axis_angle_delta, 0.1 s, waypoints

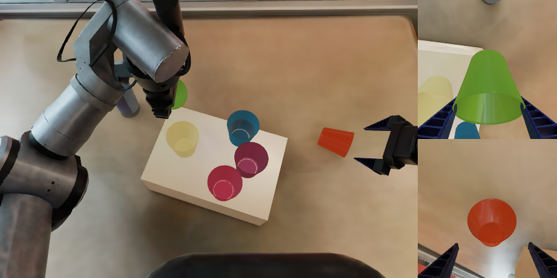R 433 -426 95, 36 35 -86, -89 40 -21, 88. L 506 87 251, 25 3 -97, 96 -14 25, 78. Camera 147 3 850, 38 -1 -93, -2 -100 0

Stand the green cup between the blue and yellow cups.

right position: 0.0 -0.1 0.0; rotation: 0.75 0.06 -0.66 0.5
left position: 0.4 -3.2 0.7; rotation: -0.75 0.42 0.51 7.9; gripper: 3.7
